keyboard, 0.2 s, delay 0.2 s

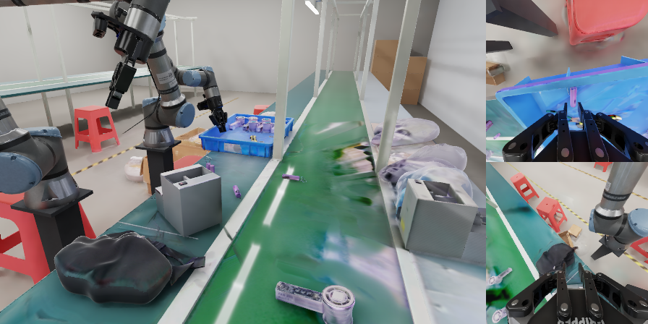R -304 128 696, -34 87 -35, -50 15 85, 31. L -102 408 1494, 28 92 -26, 51 9 85, 26. Camera 477, 0 36 93, 100 -1 0

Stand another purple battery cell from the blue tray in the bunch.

L> d1 f11
